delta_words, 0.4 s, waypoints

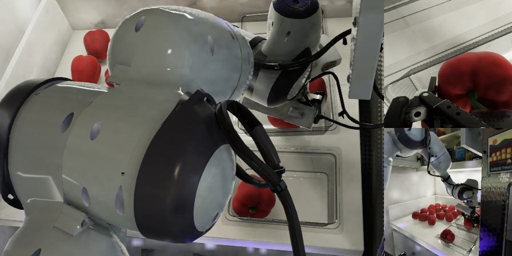R 47 795 573, -5 99 13, -88 -10 46, 87. Camera 848, -17 80 57, 98 21 0

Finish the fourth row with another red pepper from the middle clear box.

R right 1 down 6 away 3 tipaway 1 ccw 1 close 44
